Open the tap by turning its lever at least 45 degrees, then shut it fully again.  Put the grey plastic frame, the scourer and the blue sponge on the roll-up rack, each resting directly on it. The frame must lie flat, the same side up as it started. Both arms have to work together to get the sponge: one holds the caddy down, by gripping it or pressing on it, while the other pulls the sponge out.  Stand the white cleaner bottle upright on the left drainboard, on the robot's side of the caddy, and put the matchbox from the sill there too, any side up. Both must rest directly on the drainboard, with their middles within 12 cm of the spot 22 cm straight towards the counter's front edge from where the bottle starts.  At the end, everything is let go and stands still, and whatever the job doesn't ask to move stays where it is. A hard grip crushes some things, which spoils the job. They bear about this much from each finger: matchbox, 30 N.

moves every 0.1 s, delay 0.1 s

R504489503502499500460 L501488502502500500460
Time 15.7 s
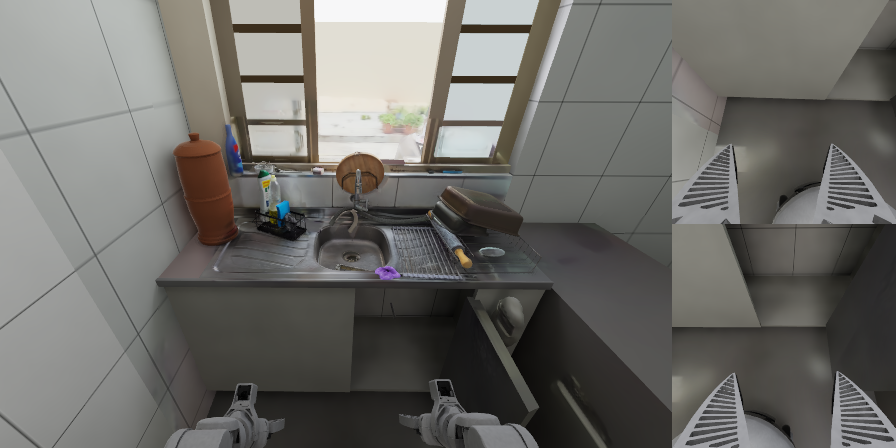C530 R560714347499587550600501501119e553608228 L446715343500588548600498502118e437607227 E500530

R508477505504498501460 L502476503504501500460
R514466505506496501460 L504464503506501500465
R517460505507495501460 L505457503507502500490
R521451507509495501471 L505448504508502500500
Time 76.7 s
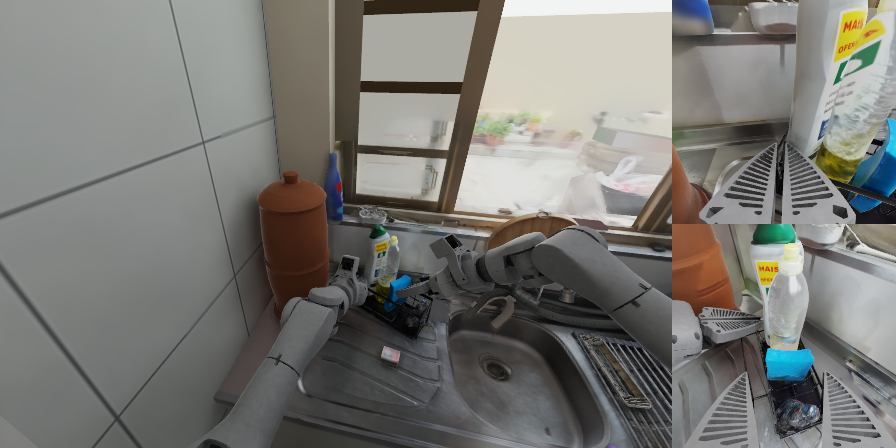C530 R548640390460572556582500557091e604590268 L516652413531548582594499465006e447606270 E500530

L498506498
L498506498
L499506498
L499506498
L498506498
R498504507500501500500 L498506498
R495507513 L499506498
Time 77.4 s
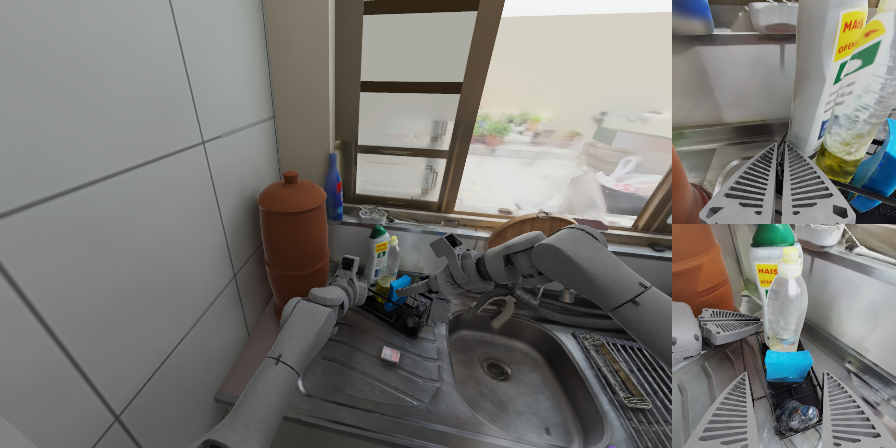C530 R548640391461572557582500557091e603590269 L516652413531548582594499465006e447606270 E500530

R492510517501502500500 L499506498
R491512519 L498506498
R491513515 L498506498
R493509513 L499506498
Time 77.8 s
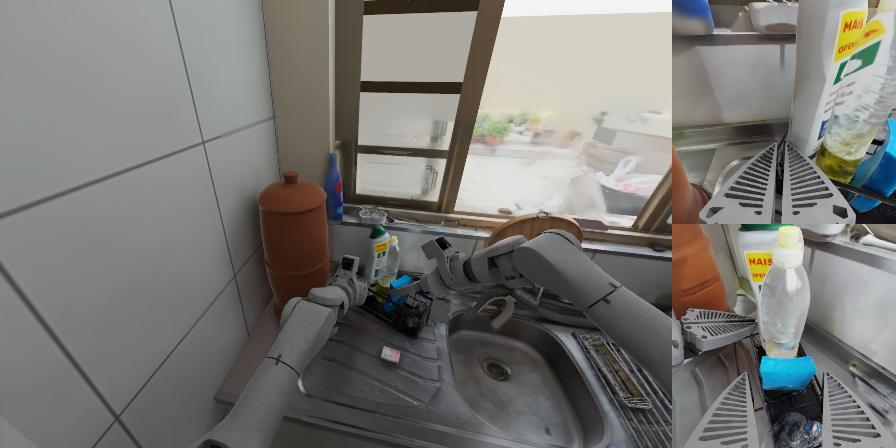C530 R545646396462572557583500556091e599592272 L516652413531548582594499465006e447606270 E500530

R494507510 L498506498
R495507508 L498506498
R497504505500500500495 L499506498
R498501503500500500495 L499507498
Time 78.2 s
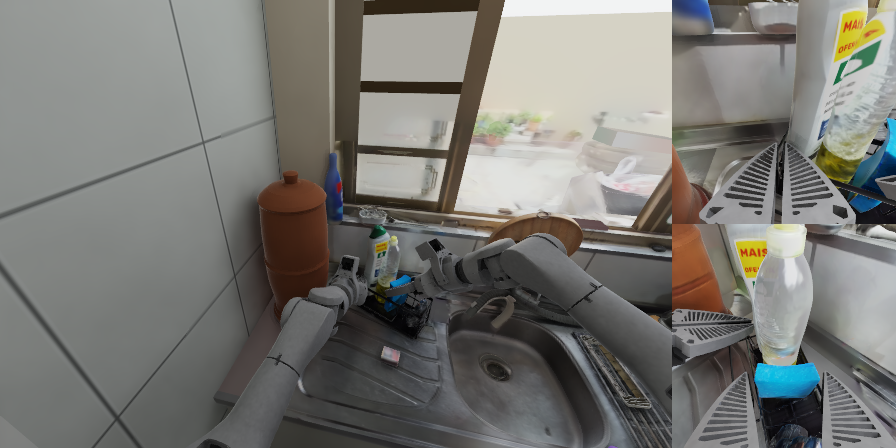C530 R543649400462572558583500555090e597592274 L516652413531548582594499465006e447606270 E500530

R499500502500500500490e503497502 L498507498
R500501501500500500490e503497501 L498506498
R503499502500500500490 L499506498
R502500501500500500490 L499506498
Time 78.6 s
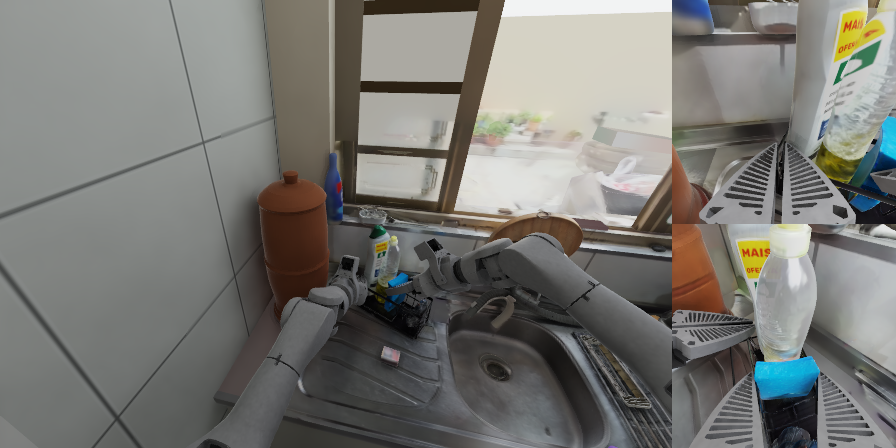C530 R542649400462572558583500556076e597592274 L516652413531548582594499465006e447606270 E500530

R501500501500500500490 L498506498
R500500501500500500490 L498506498
R500501501500500500495 L499506498
R500501500500500500495 L499506498
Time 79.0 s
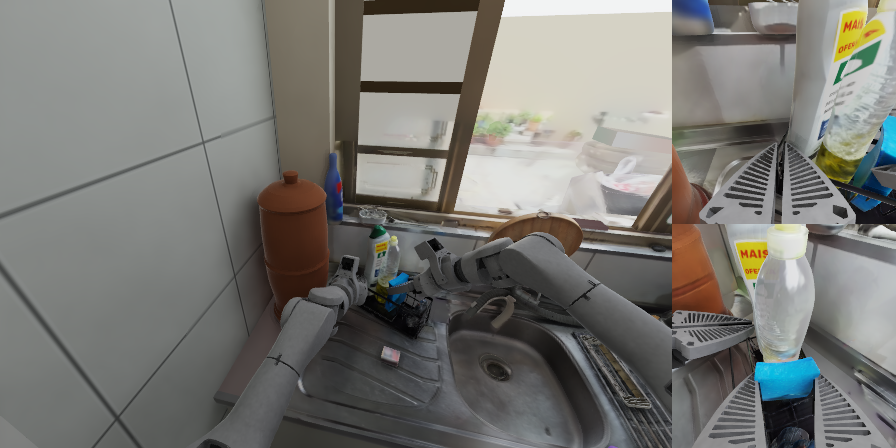C530 R543649400462572558583500556068e597592274 L516652413531548582594499465006e447606270 E500530

R500501500500500500495 L498506498
R500501500500500500505 L498506498
L499506498
L499506498
L498506498
L498506498
L499506498
L499506498
L498506498
L498506498
L499506498
L499506498
L498506498
L498506498
L499506498
R502495502 L499506498
R505489503 L498506498
R505478504 L498506498
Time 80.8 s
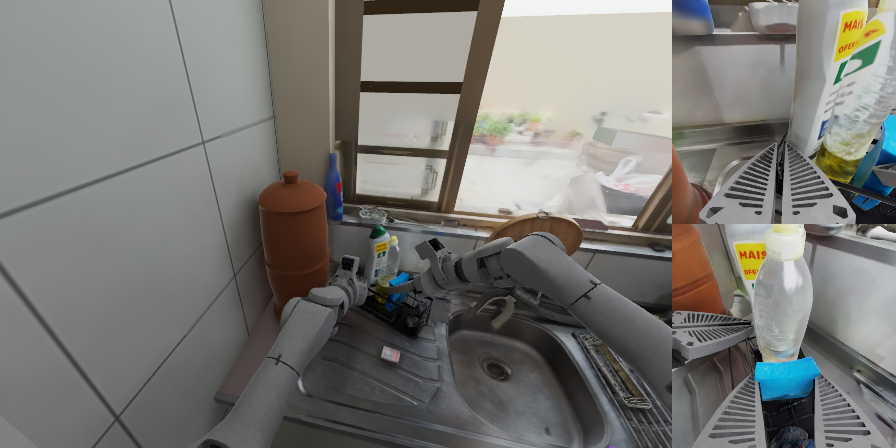C530 R543648400462572558583500555068e598591275 L516652413531548582594499465006e447606270 E500530

R504470505 L499506498
R502465503 L499506498
R502461502 L498506498
R503463498501499499500 L498506498
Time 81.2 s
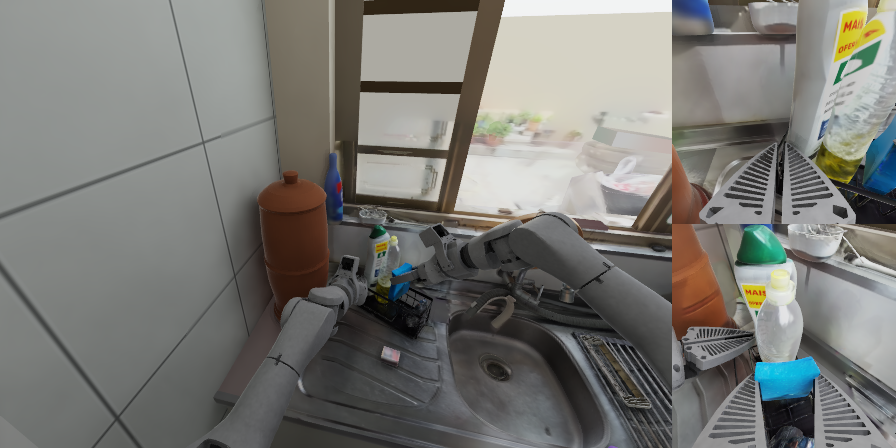C530 R544639400461572557583500556068e599588277 L516652413531548582594499465006e447606270 E500530

R503466494502499498500 L499506498
R505479476505498496500 L499506498
R507491460507496495500e534496460 L498506498
R516510443505494490500e545487443 L498506498
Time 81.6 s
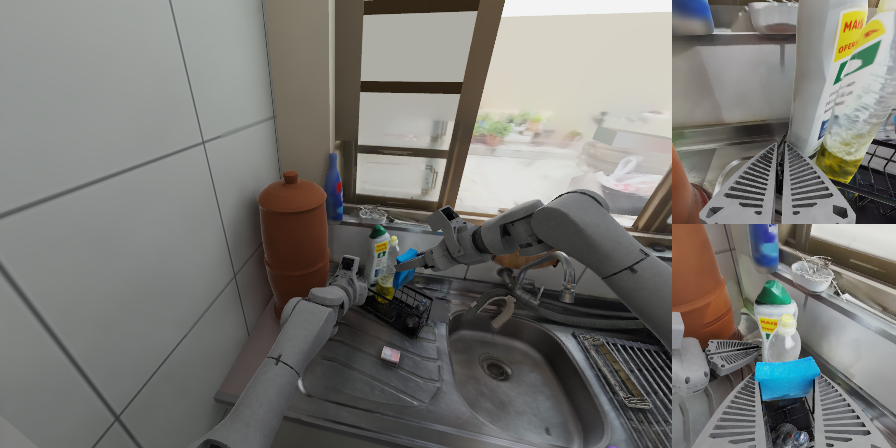C531 R545624394462570561582495558068e605585273 L516652413531548582594499465006e447606270 E500530

R530511442507494486500 L498506498
R538516444506493482500 L498506498
R544525445503493479500 L498506498
R552526452502493477500 L499506498
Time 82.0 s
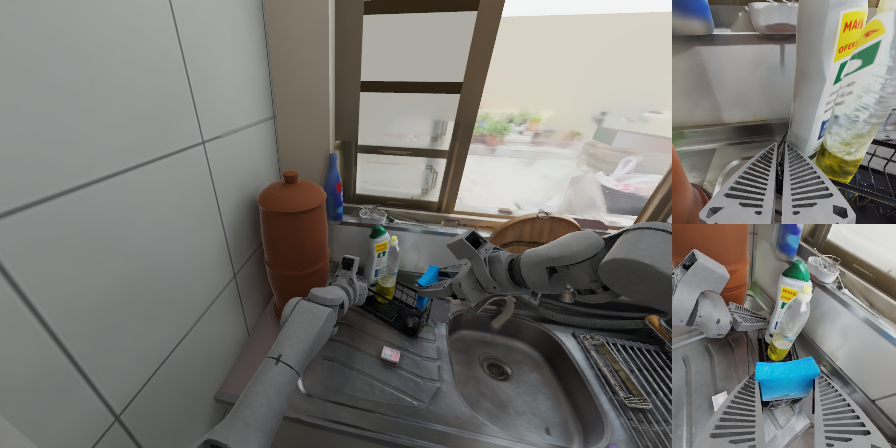C531 R557624375470568567574472562068e621577250 L516652413531548582594499465006e447606270 E500530

R552531451500493477500e507490443 L499506498
R554535447499493477500e499502438 L498506498
R555536446499495478500 L498506498
R552535447499495479500 L498506498
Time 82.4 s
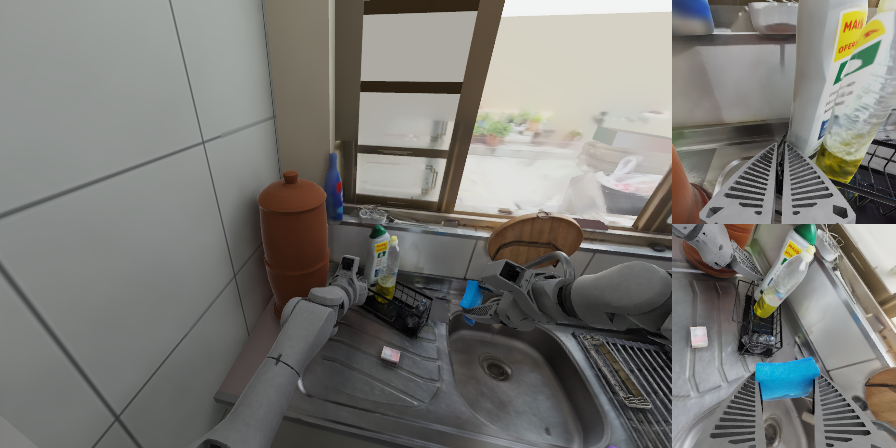C531 R581627362488570571554445563068e625569228 L516652413531548582594499465006e447606270 E500530

R550532449498494480500 L499506498
R551530452497493479500 L499506498
R552528454497493478500 L498506498
R552527455495492478500 L498506498
